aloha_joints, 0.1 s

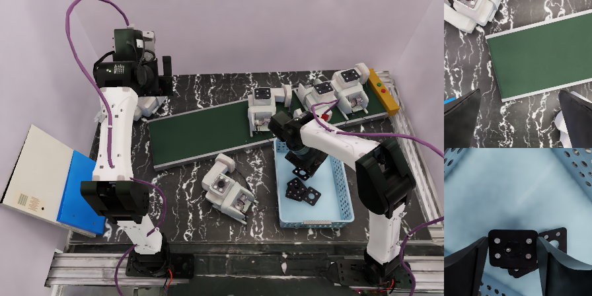R joints 37 113 86 -67 27 80, 306 -135 59, 23 -41 -88, -69 -71 15, 53. L joints 2 97 117 -67 -1 0, 406 321 313, 69 3 -73, 5 -100 0, 84. Camera -182 65 968, 52 7 -85, 5 -100 -5
[0.031, 1.697, 2.042, -1.164, -0.016, 0.002, 0.92, 0.648, 1.974, 1.507, -1.177, 0.477, 1.402, 0.58]

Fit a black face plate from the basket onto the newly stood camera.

[0.031, 1.697, 2.042, -1.164, -0.016, 0.002, 0.92, 0.738, 1.872, 1.584, -1.236, 0.469, 1.243, 0.50]
